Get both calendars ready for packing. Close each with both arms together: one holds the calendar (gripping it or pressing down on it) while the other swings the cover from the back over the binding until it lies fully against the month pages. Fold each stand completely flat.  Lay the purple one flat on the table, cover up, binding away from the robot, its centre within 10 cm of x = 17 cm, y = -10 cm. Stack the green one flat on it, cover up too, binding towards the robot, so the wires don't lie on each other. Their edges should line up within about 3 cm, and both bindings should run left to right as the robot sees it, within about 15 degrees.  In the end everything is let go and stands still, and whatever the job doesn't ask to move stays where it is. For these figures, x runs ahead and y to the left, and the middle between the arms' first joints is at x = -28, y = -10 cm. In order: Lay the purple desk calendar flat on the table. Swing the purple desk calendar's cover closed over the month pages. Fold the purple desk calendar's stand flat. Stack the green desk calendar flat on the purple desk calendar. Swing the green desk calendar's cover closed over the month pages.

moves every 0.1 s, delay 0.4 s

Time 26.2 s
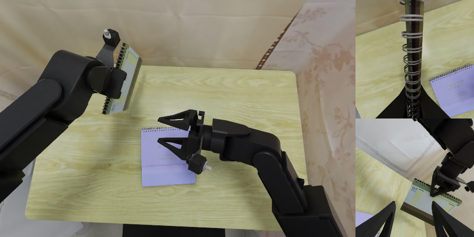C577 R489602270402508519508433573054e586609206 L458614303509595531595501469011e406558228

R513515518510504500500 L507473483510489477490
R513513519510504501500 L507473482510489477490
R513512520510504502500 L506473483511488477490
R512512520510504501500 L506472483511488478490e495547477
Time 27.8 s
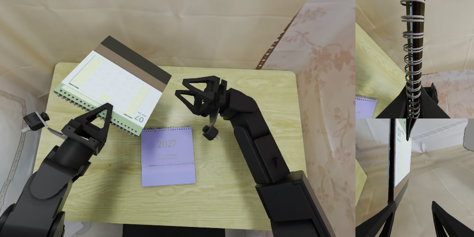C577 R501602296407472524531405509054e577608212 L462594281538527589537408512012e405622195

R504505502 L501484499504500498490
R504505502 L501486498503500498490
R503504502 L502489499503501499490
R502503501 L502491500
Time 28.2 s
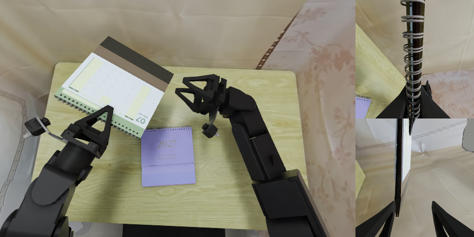C577 R501602297408470524532406508054e575608213 L463593280538524589533406511012e408625194

R502503501 L500494500
R502502500 L499495501
L499496501
L499498500
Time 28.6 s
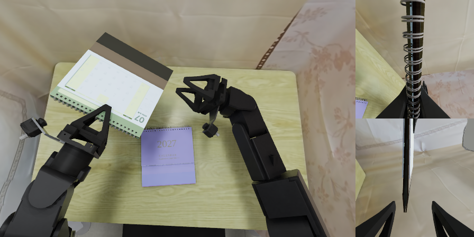C577 R501603297408471525532406508054e575608213 L463591280538522590532406509012e409626194

hold
hold
hold
hold
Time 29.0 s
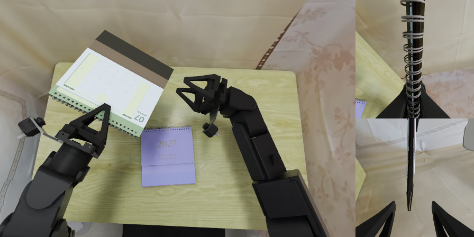C577 R502603298408471525532406508054e575608213 L463590280538521590532406508012e409625194

R486498504500501499481
R473495509501501499481
R462491511501499501490
R456486511
R469490507
R484496504
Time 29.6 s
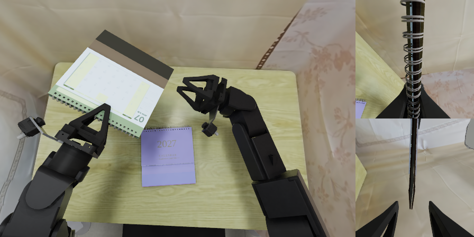C577 R501604299408472527531405508039e574608214 L463589280539520590532405508012e409625194

R494500502500500499466
R497499501500500499466
R497497500501499499480
R497497500501499499492
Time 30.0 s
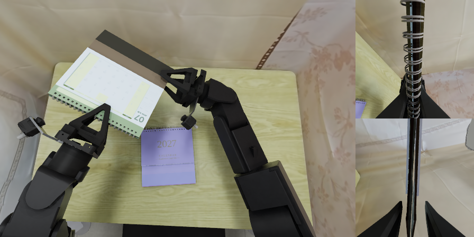C577 R488600302408470526533406507034e564606219 L463589280539520590532405508012e409625194

R497497500500499499492
R497498500500499499492
R497498499
R498499499
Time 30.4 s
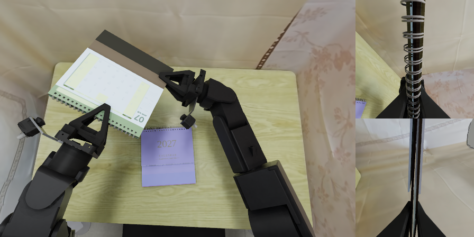C577 R488601303408470527533406507009e564606219 L463589280539520590532405508012e409625194

R498499499
R498499499 L502501500
R498499499
R499499499
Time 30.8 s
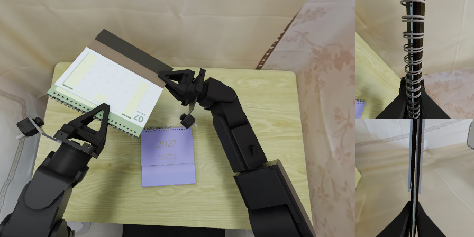C577 R488601303408471526532405507009e564605219 L463589280538520590531405508012e409625194

R499498499
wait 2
L501501500500500500524
L501501500500500500524
L500501500500500500520
R501497501
R501497501
R501498501
R501498501
R502500497501499499492 L488502480499502498500
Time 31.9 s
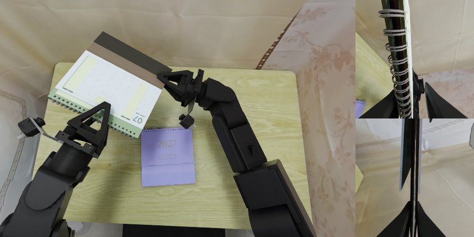C577 R487602303407473526530405508009e564605219 L463589280539520590532405507033e409625194

R503503494502497498492 L477502460499505497500
R506507487503494496492 L468509453500509496500
R509511483504491494492 L467517458499512496500
R513515480504490492492 L467528465498513495481
R514516481504490492492 L469532468498514495481
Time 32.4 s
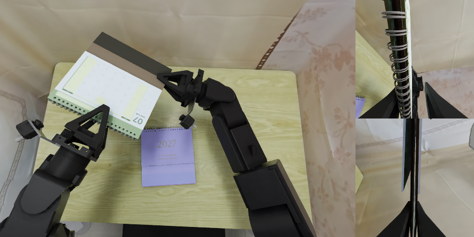C577 R487601302407472524530405508009e564605219 L462589276542519588529405507033e407626191

R513515478504489493492 L470541470496514495489e484503436
R511515479504490492492 L472545472497514495500e491502441
R512515479504490492492 L487552481497513494500
R512515478504490493492 L501561489496514495500
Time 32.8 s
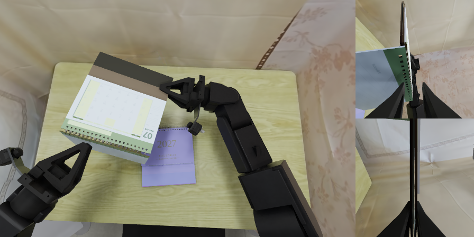C577 R489605295403479510522403506008e567604219 L453593258563513577522402498020e395629168

R512515479504490493492 L513565499497514495500
R511515479503490493492 L520567503498514495500
R508512485502493495492 L526558509496513496500
R507508491502496497492e509492501 L527545515495512498500e522511527
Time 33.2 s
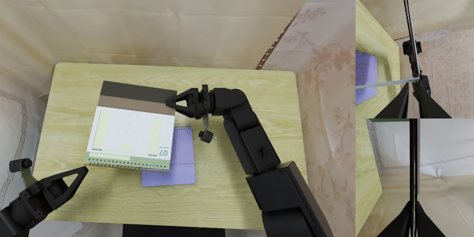C577 R493610287401488494511401503008e571603218 L448606247581505559514401490013e391631149

R502504494e507491503 L534525503499507500500e522512514
R500500498 L540518489
R495495499 L531512461498502498500
R492495498 L522506446498503498500
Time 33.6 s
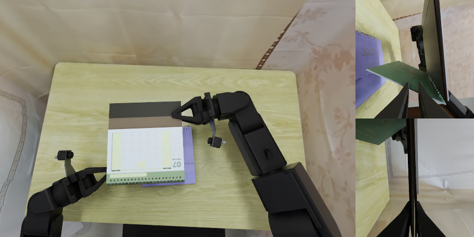C577 R497615280402497482503400499009e575602218 L456627246592501540507401488013e397634149

R492495498 L513492444499503499500
R493495498 L507479450
R494496498e500493504 L503461463
R497498499e501492504 L500454471
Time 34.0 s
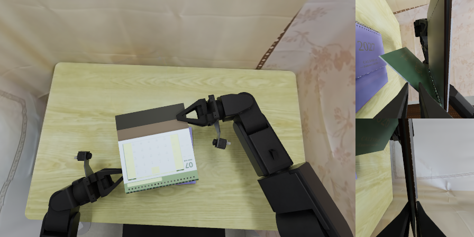C577 R499617279402500481500400499009e577600218 L465633241592501538506401488015e402637147

R502502500 L500449484e492495498
R506503501 L501446493e494498512
R505502501 L500446510504500500500
R503502501 L499448523505500501500
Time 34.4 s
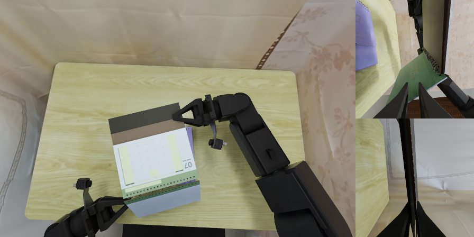C577 R496615279402496480504400499009e576599219 L468625224593501537505401490015e400635134

R503503500 L497461536504500501500
R503503500e504493502 L497472543503500501500
R503502501e504492503 L496493549e509501549
R503503501500500497492 L496508552e513501541
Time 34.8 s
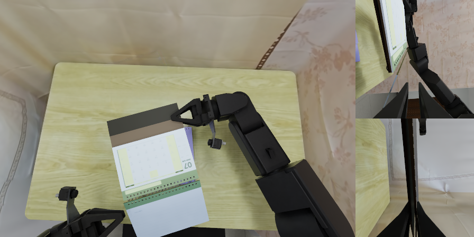C577 R496615279402498479502400499009e576598220 L469607224593501536505400492015e398635139

R501497503 L497526549497499498500
R501496502 L498537543497499499500
R501497502 L497538529495499500500
L499531517495500500500
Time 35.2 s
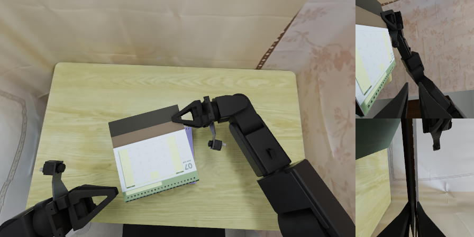C577 R496617278402498480502400500009e577597220 L468597239594501535506401486015e398634159

L500515508
L501508504
L502503502
L502502502
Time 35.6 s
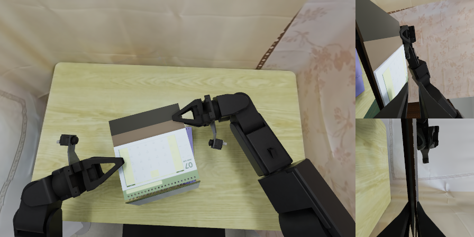C577 R496616279402498480502400499009e577596220 L467607252593501536506401487015e402635165

L502502502
L502502502
L501501502
hold
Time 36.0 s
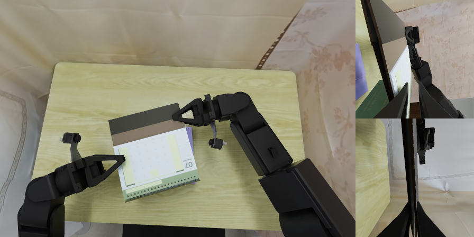C577 R496615279402498481502400499009e577596220 L467610253593501536506401488015e402635165

hold
hold
hold
hold
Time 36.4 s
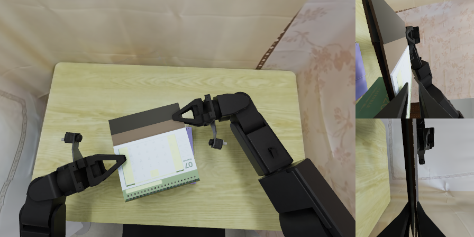C577 R496616279402498481502400499009e577596220 L468610253593501536506401489015e402635165

hold
hold
hold
hold
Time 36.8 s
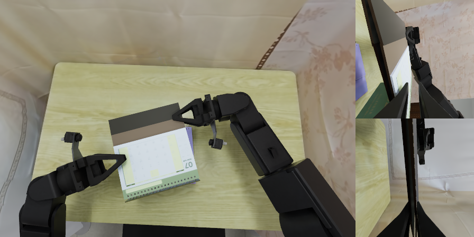C577 R496616279402498481502400499009e577596220 L468610254593501536506401489015e402635166

hold
L485500494
L470499489
L460501487
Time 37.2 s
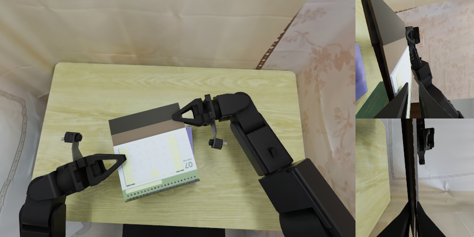C577 R496616279402498481502400499009e577596220 L468610254593501536506401489015e402635165

L460507484
L478518484
L492528486
L499542484e511510473
L502550483497499499500e515511471
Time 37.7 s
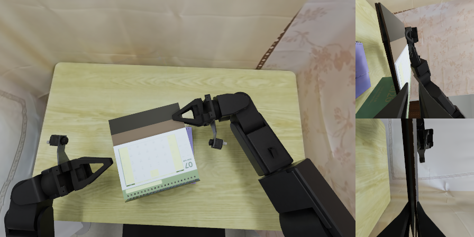C577 R496616279402498481502400499009e577596220 L458609251594501535505401488015e398634161

L514544486496498498500
L523538489496499500500
L537518494
L544509498
